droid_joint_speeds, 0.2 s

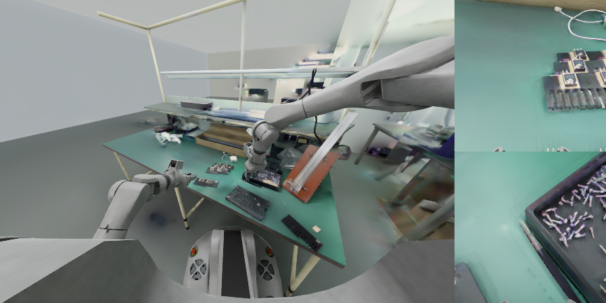R joints 28 -30 -131 -97 144 -35 -39, 320 -108 89, 32 2 -95, 39 -92 12, 33. L joints 92 18 -7 -128 -11 62 -17, 349 235 81, 81 -23 -54, -27 -96 0, 33. Base. Camera -239 24 582, 87 0 -50, 0 -100 0

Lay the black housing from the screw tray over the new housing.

[-0.04, -0.08, -0.02, -0.08, 0.07, 0.38, -0.25, 0.71, 0.02, 0.01, -0.02, -0.05, -0.01, 0.04, -0.01, 0.71, 0.000, 0.000, 0.00]
